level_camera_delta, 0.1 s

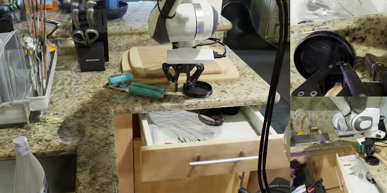R 123 486 937, 1 99 11, -100 1 2, 29. Camera 502, 0 49 87, 100 0 0

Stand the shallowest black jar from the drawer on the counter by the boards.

R501500506503502501499
